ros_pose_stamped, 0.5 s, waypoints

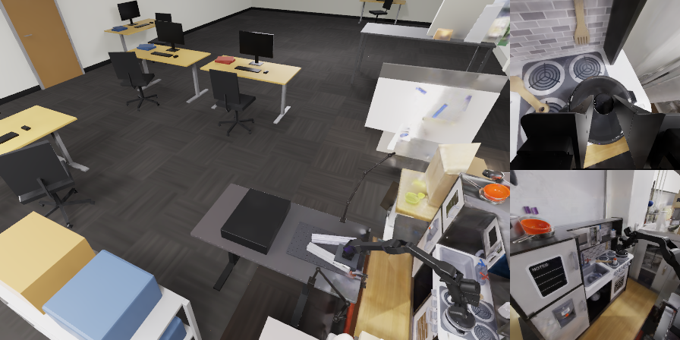R 580 -191 105, 61 -20 -77, -24 -97 7, 26. Camera -56 -1198 1508, -35 69 -64, 89 46 0
pose: {position: {x: 0.5800, y: -0.1908, z: 0.1047}, orientation: {x: 0.934, y: -0.102, z: 0.334, w: 0.073}}
gripper: {position: 0.0258}

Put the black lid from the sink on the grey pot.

pose: {position: {x: 0.5800, y: -0.1909, z: 0.0957}, orientation: {x: 0.936, y: -0.102, z: 0.331, w: 0.070}}
gripper: {position: 0.0000}
